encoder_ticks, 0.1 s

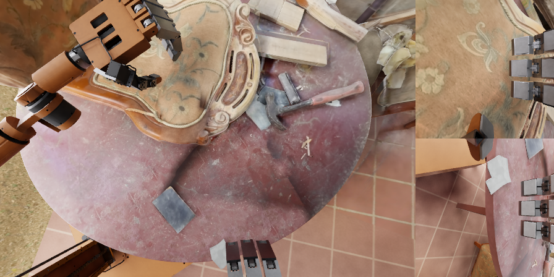R joints 113 -49 -125 -79 -21 -54 63, 364 -195 34, -2 15 -99, -95 -30 -3, 76, tips -133 -44 139, -180 -131 130, -155 -159 128, -131 -186 115. L joints -61 -94 -105 121 -129 -16 -48, 470 393 114, 8 0 -100, 67 74 6, 61, tips -132 58 131, -154 125 129, -129 152 129, -104 177 117. Camera 433 63 565, 11 18 -98, 87 -50 1
3333,1493,626,1144,1812,1437,2764,76,-133,-44,139,-180,-131,130,-155,-159,128,-131,-186,115,1358,978,857,3420,577,1864,1506,61,-132,58,131,-154,125,129,-129,152,129,-104,177,117

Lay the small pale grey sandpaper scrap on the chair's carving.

3337,1491,625,1149,1812,1435,2765,75,-133,-44,138,-179,-130,130,-155,-159,128,-131,-185,115,1358,979,852,3418,574,1863,1504,60,-132,58,130,-154,125,129,-128,152,129,-103,176,117
